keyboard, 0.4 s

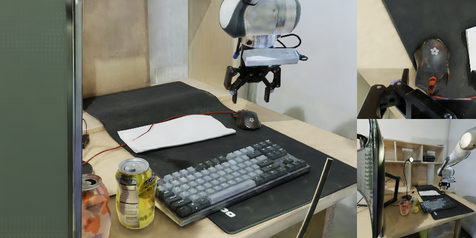R 198 407 1155, -2 99 11, -99 0 -15, 88. Camera 484, 0 37 93, 100 0 0

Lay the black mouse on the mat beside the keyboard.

> f19 w3
